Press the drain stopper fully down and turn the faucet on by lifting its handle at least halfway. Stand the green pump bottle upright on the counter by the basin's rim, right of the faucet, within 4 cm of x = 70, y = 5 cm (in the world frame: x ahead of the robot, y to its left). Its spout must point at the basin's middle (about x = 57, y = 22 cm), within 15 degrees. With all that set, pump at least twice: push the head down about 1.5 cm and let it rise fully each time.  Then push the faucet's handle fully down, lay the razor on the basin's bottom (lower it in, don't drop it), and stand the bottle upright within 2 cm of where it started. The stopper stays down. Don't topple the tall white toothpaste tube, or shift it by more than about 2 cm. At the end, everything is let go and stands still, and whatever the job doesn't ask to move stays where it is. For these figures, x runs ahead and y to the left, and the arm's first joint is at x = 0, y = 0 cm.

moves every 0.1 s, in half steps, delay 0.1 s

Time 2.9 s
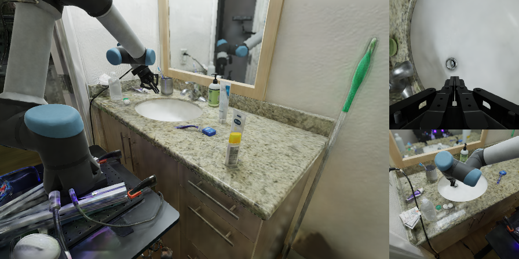C527 R447578522554584498418552478001

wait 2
R506512500500500500514
R515524500
R536554498
R554576499500500500489
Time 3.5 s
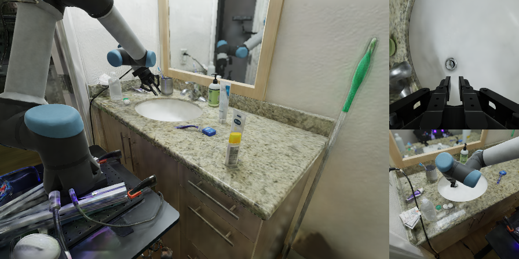C527 R449581522554584498418553478015

R571602498500500500488
R577610499500500500490
R580614498
R580610498
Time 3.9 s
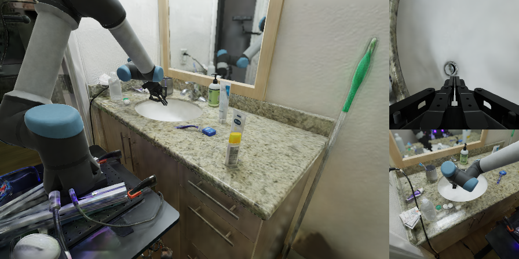C527 R460598522554584498418553478003

R580598504
R581588509
R578572518
R577562522
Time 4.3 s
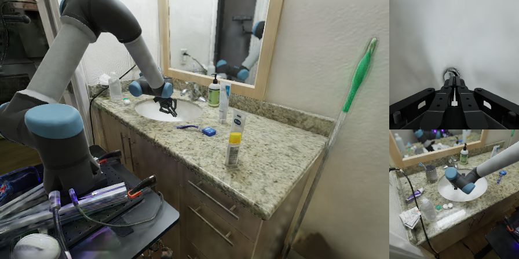C527 R474616523554584498418552477003

R570552524
R566548523
R542540514
R523532509
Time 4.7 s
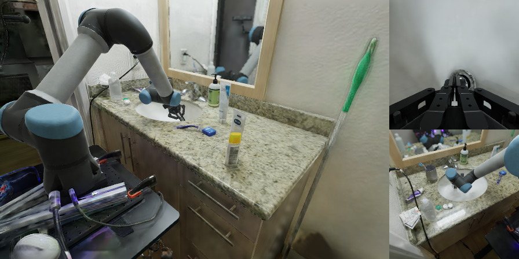C527 R486625527554584498418552477003

R508520502
R506512502
R506506502
R506504502
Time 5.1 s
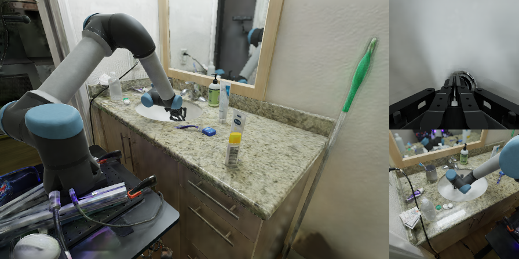C527 R487629527554584498418552477003

R504506501
R504504499
R504506499
R504506499
R504506499
R504506499
R504506499
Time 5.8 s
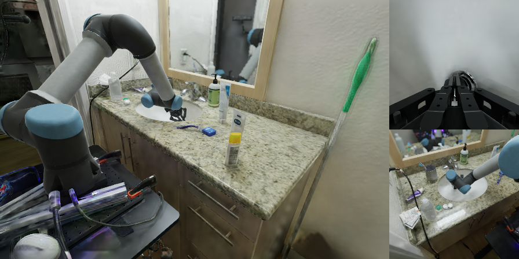C527 R487630527554584498418553478003

R504506499
R504506499
R504508499
R504506499
R504506499
R504504499
R504504499
R504504499
R504504499
R504504499
R504504499
R504504499
R504504499
R504504499
R504504499
R504504499
R493494496
R482482491
R452450480
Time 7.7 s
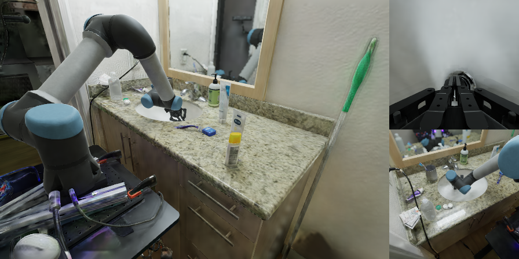C527 R486630527554584498418553478003

R430424476500498500497
R418392472492478500514
R425378472486460498500
R446374478478438498500
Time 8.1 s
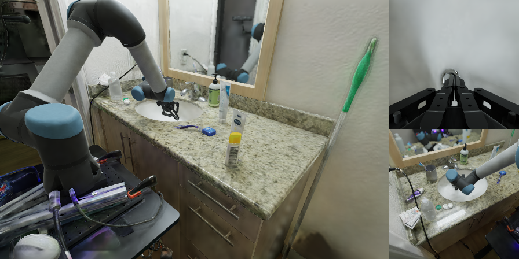C527 R474616522554584499420552470009

R461382483475430499488
R476390489471422498486
R480394490473422499488
R491402495474422497500
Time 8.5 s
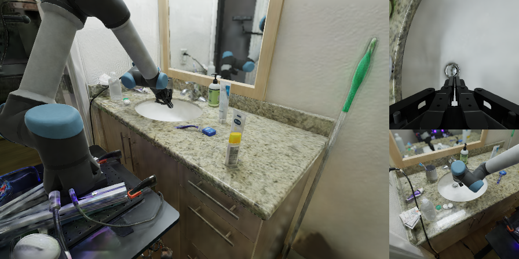C527 R466596519553584509443544431003

R499408498474422495500
R512422503474422490500
R521432508474422488497
R537448517475424485514
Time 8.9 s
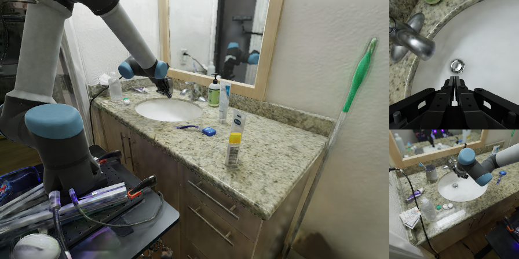C527 R466581519549585520486530406003

R544456521478424483500
R556466529481424480500
R561472532481422478488
R567476534484426477487
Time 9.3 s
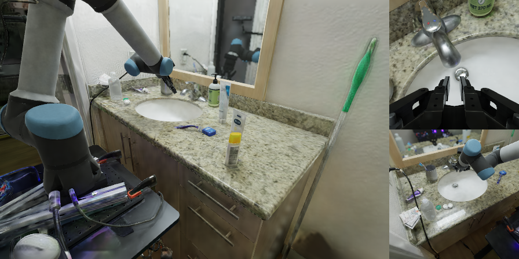C527 R473575523545584531535515408016

R565478533483430479488
R555474533489454487500
R547470532494474492500
R534468526499494498500
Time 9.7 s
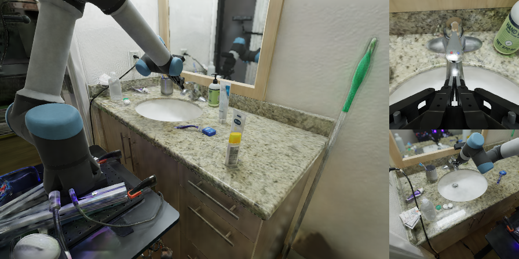C527 R483571529541582540569501427003

R529468523
R527466522
R531466523
R531468523
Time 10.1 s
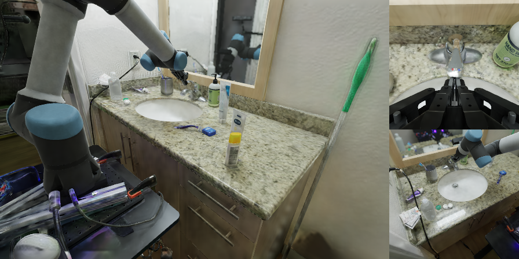C527 R488565533541582540570500429003

R529474523
R519484514
R513492506
R506496500
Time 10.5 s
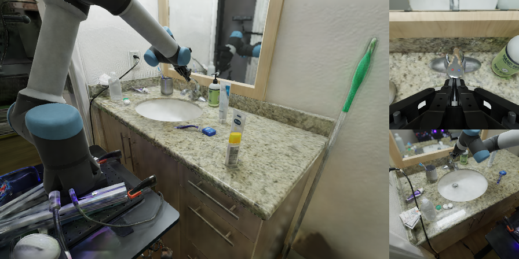C527 R491562536541582540570500429003

R506496500
R506496502
R504498501
hold
hold
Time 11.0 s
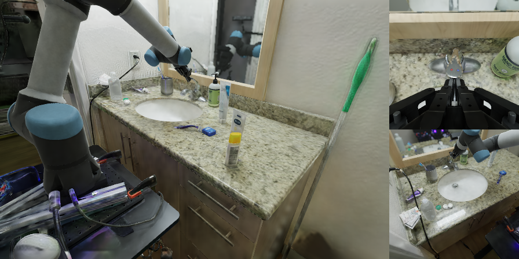C527 R492561536541582540570500429003

hold
R496488486
R491478474
R514454450497502503540
R541438437494506507540
R587428438490510512540
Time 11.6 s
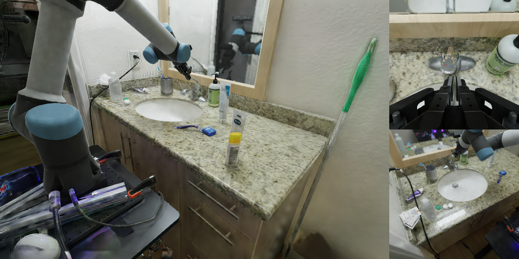C527 R493557531540583539569500428012

R612432449490512514538
R628438462490512514525
R621444462490512514513
R589460474491510510500
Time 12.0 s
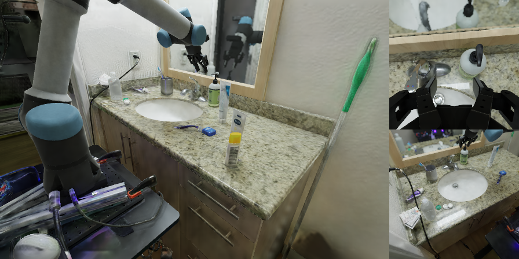C527 R513545521536588530564501423056

R560474480494506507500
R523492492
R509498496
hold
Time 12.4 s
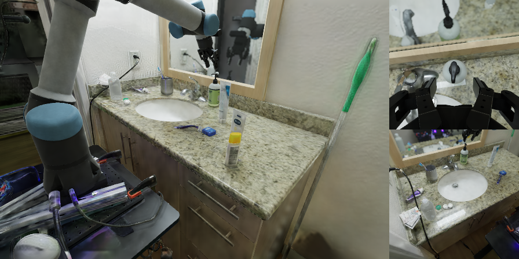C527 R523540518534590526561500421056

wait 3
R505514506
R510530509
R520560518
R527582522
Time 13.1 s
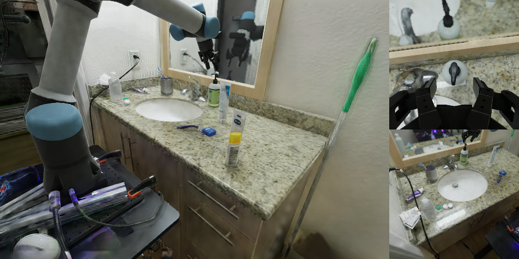C527 R524544519533591526561500421056

R527582522
R520564516
R514540510
R511530505
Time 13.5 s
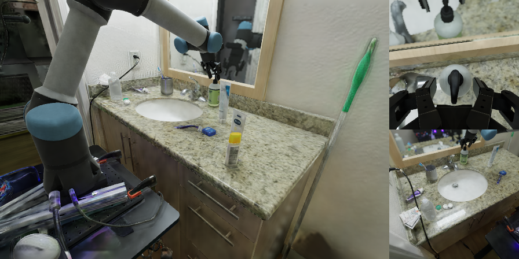C527 R528557523533591526561500421056

R508514502
R504506501
hold
hold
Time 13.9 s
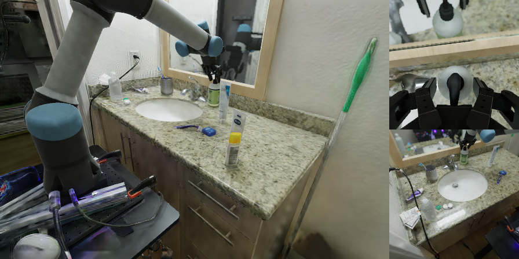C527 R529559524533591526561500421056

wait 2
R502500499500500500460
R502498499500500500460
R501498498500500500460
R500500500500500500462
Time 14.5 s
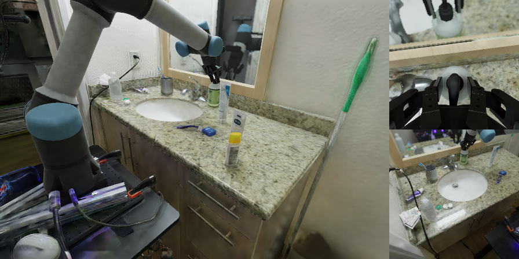C527 R530559524533591526561500421032

R501486498500502500474
R499474498500502500474
R493468475500524500474
R486466456500544500490
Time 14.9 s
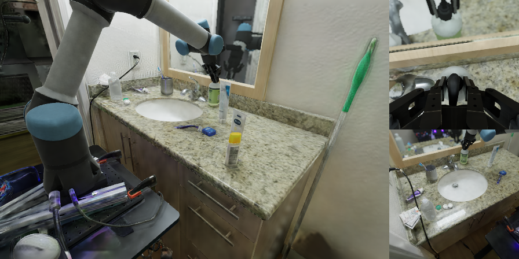C527 R530558523534591525560500420026

R478474433500564500490
R475484428501570498490
R473492428501570498490
R474494432501566498490
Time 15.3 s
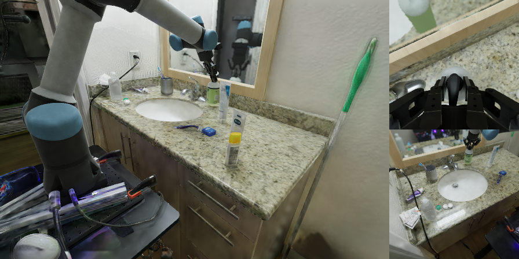C527 R527555512540591510525500403026

R480506453500546500490
R486518469500528500490
R493520490500510500490
R493518496
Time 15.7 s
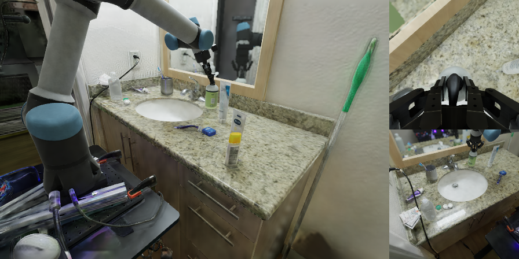C527 R524557503542591499498500400026

R496510501
R496510501
R498504501
R498502501
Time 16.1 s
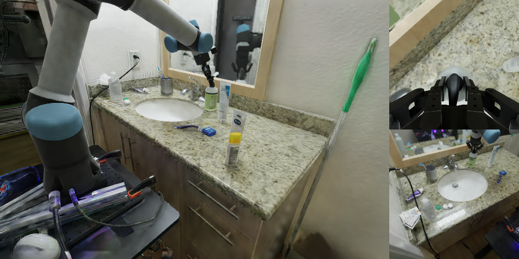C527 R524559503542591499497500400026

R496502501
R496502501
R496502501
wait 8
R498502501500500500518
R498502501500500500518
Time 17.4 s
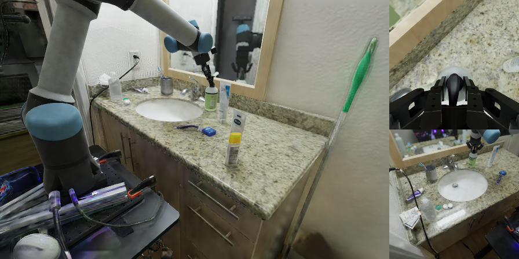C527 R524559503542591499497500400026

R494488500500500500518
R489474501500500500510
R483436501502500509500
R480404503501500517500
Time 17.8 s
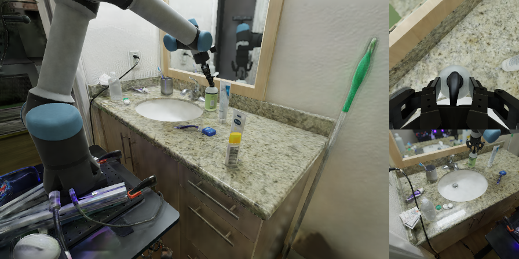C527 R522557503541591498497499400044

R496404501503500540500
R513426499503500555500
R521456498505500549500
R517470499503500532500
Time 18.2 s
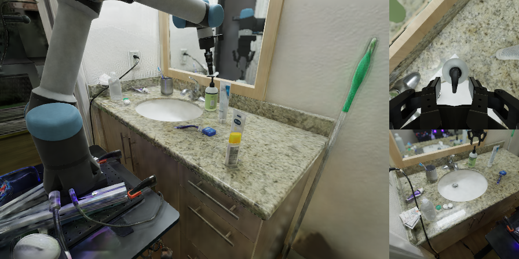C527 R521543503517599499497500400044

R511488499501500513460
R508492500500500506460
R504496499500500500463
R502496499500500500478
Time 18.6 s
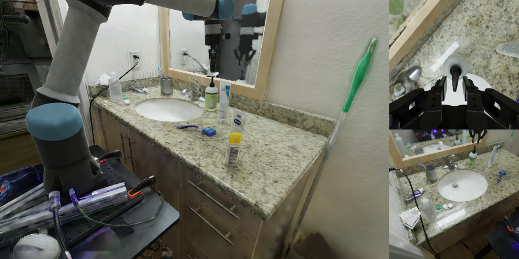C527 R523541503507600500497500400018

R502496499500502500494
R502496499
hold
hold
